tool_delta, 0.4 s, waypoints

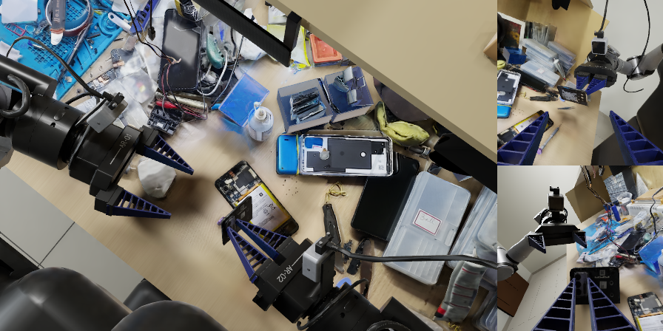R -17 770 51, -73 7 68, 62 48 62, 17. L -102 750 103, 92 8 -39, -30 -52 -80, 83. Camera 987, 0 98 18, 100 0 0

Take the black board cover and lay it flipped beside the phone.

R510489492503510504494 L500507522491502500499
